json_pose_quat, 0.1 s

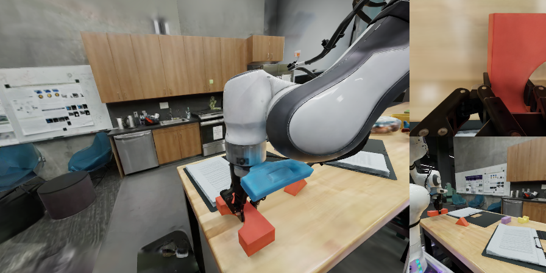R 349 267 54, 0 -2 -100, 21 98 -2, 34. Camera 152 499 369, 81 -51 -30, -56 -82 -10
{"arm": {"position": [0.349, 0.267, 0.054], "rotation": [0.001, -0.105, -0.994, 0.009], "gripper": 0.034}}

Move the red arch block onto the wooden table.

{"arm": {"position": [0.340, 0.276, 0.037], "rotation": [0.002, -0.111, -0.994, 0.000], "gripper": 0.000}}
